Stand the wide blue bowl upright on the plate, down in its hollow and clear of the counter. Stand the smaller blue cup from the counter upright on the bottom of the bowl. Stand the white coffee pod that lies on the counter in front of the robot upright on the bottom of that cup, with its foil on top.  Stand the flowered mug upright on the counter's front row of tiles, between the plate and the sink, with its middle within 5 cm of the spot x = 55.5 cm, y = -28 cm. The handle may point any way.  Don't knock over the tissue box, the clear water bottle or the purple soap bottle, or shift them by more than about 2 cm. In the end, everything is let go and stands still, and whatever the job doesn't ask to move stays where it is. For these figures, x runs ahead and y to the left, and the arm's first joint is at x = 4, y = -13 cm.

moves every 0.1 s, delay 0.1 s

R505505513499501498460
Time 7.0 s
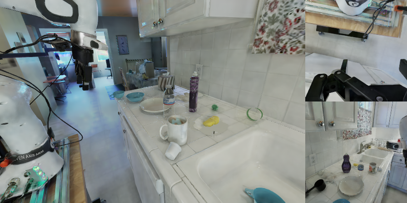C523 R419538386473596496436485575088e339463324

R509509527497501496460
R509510529497501496460
R510512537496502496460
R513513542496502496466
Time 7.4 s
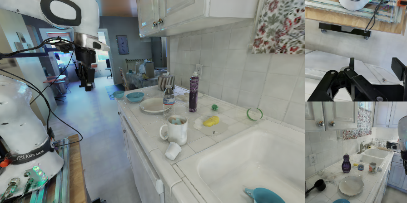C523 R421540391476597493435489575061e341461326

R516512547496503495476
R513508538497503496486
R513508540497503497495
R514508542497503496500
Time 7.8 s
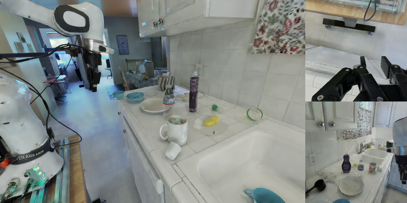C523 R424545401482598490436496576032e347457332

R516509548496503495500
R512507539497503496500
R513509541496503496500
R515510542496503496500
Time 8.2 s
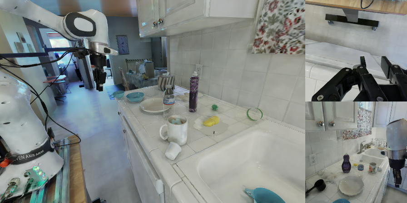C523 R427548412487598487437502577032e354453339

R518511546496503495500
R516508536496502496500
R517509537495502495500
R519510539495502494500
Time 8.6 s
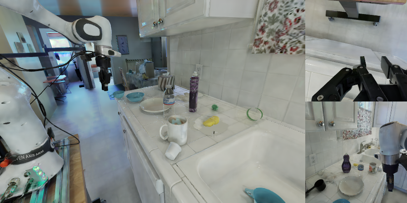C523 R430551423490598485439506579032e362451346

R521512545494502493500
R517509536495502494500
R518510538495502495500
R519511540495502494500
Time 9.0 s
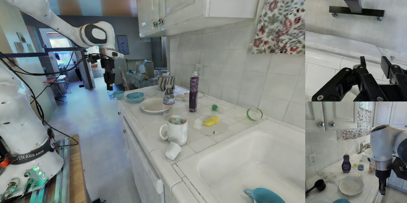C523 R433555433495598480440513579032e370450354

R522512545495502493500
R517510538496502494500
R517511540496502495500
R518512542496502494500
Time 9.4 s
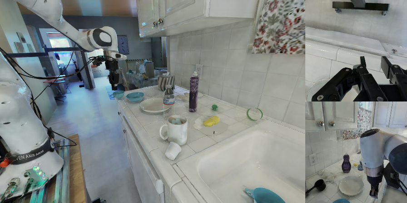C523 R437558443500597476442519579032e379451363

R520512547495503493500
R516510539496502495500
R516511540496502495500
R517511540495503495500
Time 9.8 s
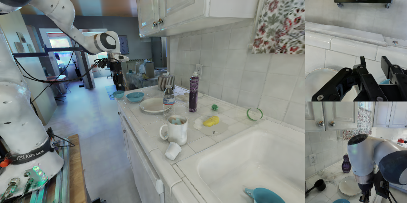C523 R440562454505596474444524579032e388454371

R519511544494503494500
R514508535494503495500
R514509536494503495500
R516509538493503495500
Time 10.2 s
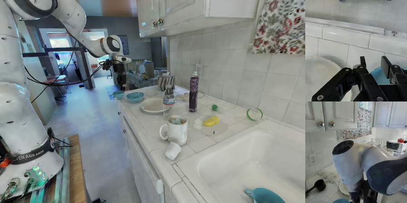C523 R444566465510595471447529579032e396458380

R518510542493503494500
R515507534494503495500
R516510536494503495500
R518510538493503494500
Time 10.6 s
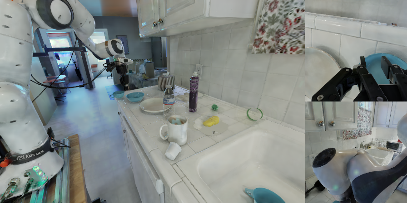C523 R447569475514594468449535579032e403465390

R520510540493503493500
R516509535494503494500
R515509532494503495500
R514507527494503495500
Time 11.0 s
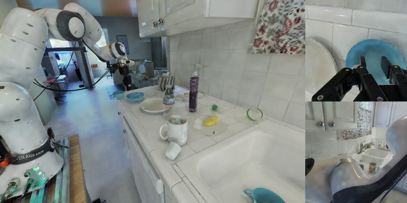C523 R450573485518591464452540578032e406474400

R514504524495503495500
R513502522496503496500
R511501518496503496500
R510500515496502496500
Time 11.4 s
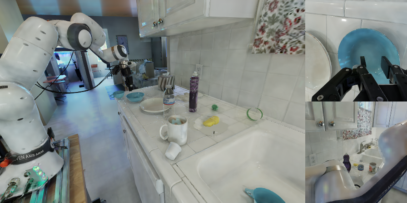C523 R452575492520590461454544577032e407482407

R509500512496502497500
R508500511497502497500
R508499510497502497500
R508499510497501496500
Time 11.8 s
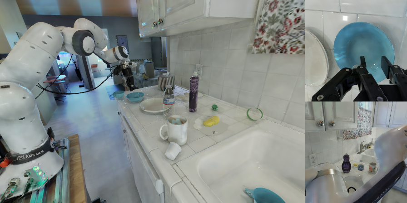C523 R454576495521589460455545577032e408488411

R507498507497501497500
R505498504497501497500
R505497501497501498500
R505496500497501498500
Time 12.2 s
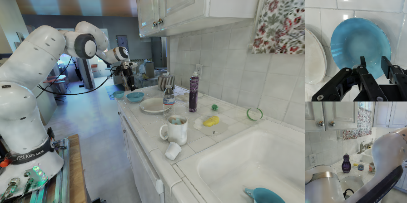C523 R454577498522589460456546577032e407491413

R505495499497501498500
R504495499497501498500
R503496500
R501498501
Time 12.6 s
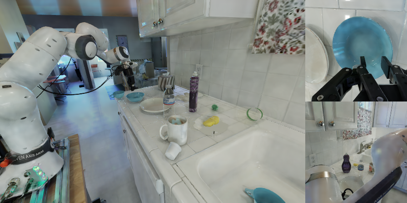C523 R455576497522588458457548577032e407492414

R501500500
hold
hold
hold
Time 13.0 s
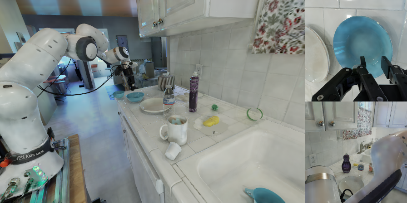C523 R455576498523587457458549576032e407494415

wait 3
R494496507
R488493515
R485506519
R485519520
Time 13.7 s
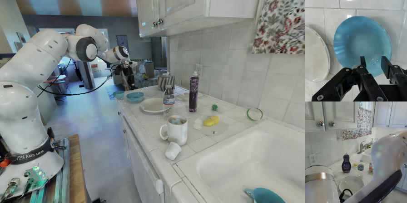C523 R454575499523587457458549576032e406495416

R488529517
R496532508
R502528502
R505521500
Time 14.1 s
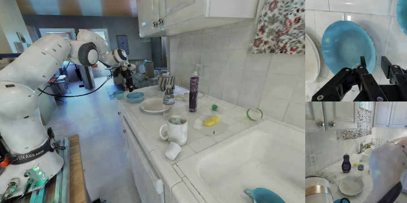C523 R450582502523587456456550575032e405500420

R506516501503501499500
R505513501504501499500
R504513500504501499500
R503513498503501499500
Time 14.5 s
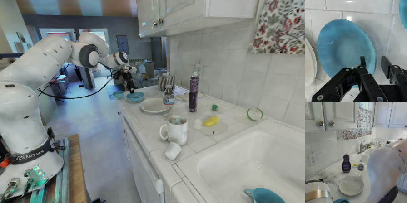C523 R451586501523586455456550575032e405501420

R503513497503501499500
R502512497503501499500
R502509498503501498500
R501506499503501498500
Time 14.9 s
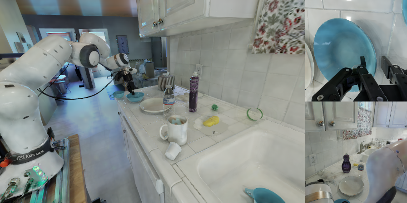C523 R452589500523587455456550575032e406501420

R501503500503501498500
R500502500503501499500
R500501500503501499500
R500501498
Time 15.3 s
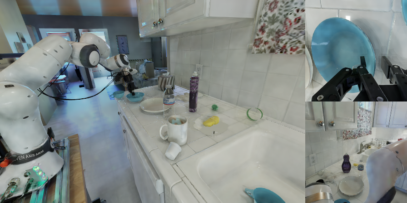C523 R453590501523587456457549576032e406501419

R499501496
R498501496
R497501497
R497501499
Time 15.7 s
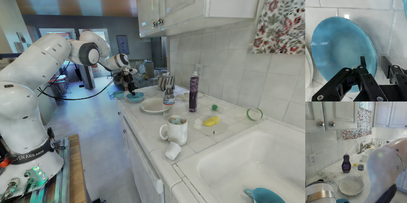C523 R453589500524587457458549577032e407499418

R498501500
hold
R499501502500500500468
R499500502500500500468
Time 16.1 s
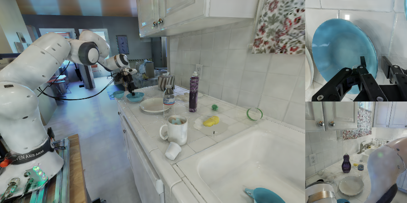C523 R453590500524587457458549576031e407499418

R499500502500500500471
R499501502500500500481
R499500502500500500490
hold
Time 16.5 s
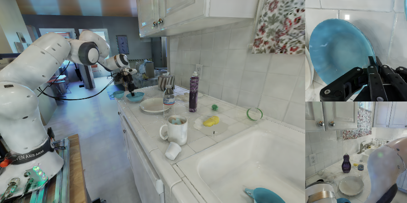C523 R453590500524587457458549576004e407499418

R499490502
R500481501
R507468494
R513458485
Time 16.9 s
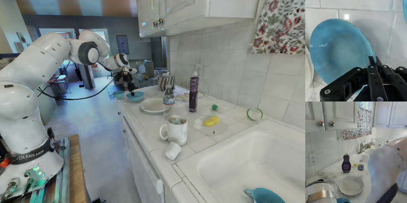C523 R453588501524588458458548577004e407498418

R521461473
R528468462498499502497
R531477454497499503497
R522487461497499503497
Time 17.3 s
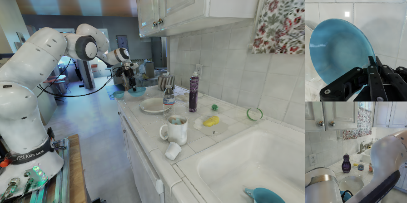C523 R459578497525588459459548578004e408492414

R522493463498499502497
R522496464499498502497
R525496461499498502497
R520495467499498502497
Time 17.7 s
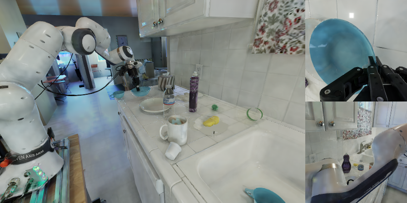C523 R467576487524587457460549577004e410486408

R522495465500498502497
R524496464500498502497
R527496461500497502497
R521497468500498502497
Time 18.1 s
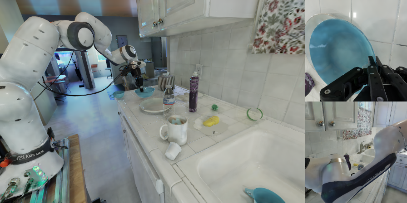C523 R475575479524587457460549577004e412482404

R522498467500498502497
R523499466500498502497
R527500462500497502497
R521500469500497502497
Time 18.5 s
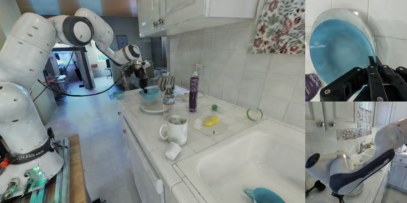C523 R483575470524587457460549577004e414479399

R523502468
R524504467
R525505466
R521504471
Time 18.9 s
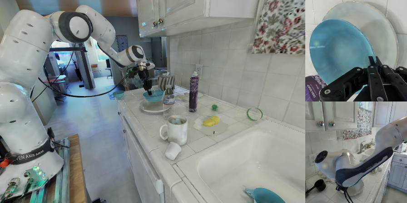C523 R491577462523587457459549577004e416477395

R517508475
R513511481
R511513484
R510512486499497500497
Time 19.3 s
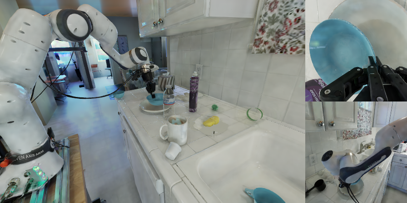C523 R496581455522588457459548578004e417476393

R510509489499497500497
R509509492499497500497
R508509495499497500497
R507510497499497499497
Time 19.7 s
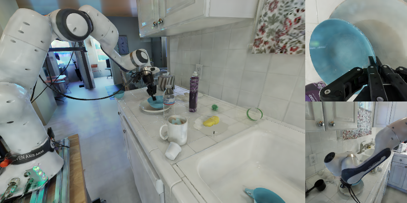C523 R497584453522588457460548578004e418476393

R507511498499497499497
R507512498499497499497
R507511498
R507508498
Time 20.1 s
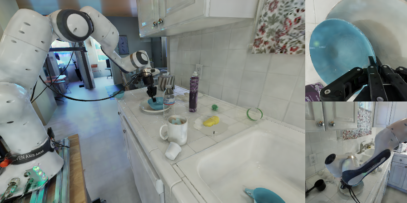C523 R497586452522588458459548578004e418477393

R507505498
R507502498
R507501498
R506501499
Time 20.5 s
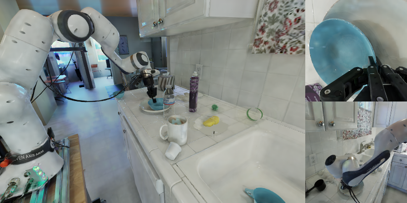C523 R498587452523588458458548577004e419477393

R504502499
R502501500
hold
hold
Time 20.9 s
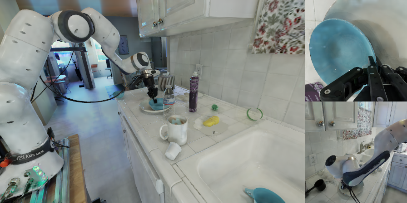C523 R499588452524587457458549577004e419477393

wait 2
R496496506
R492492511
R488493516
R486494517
R485496515
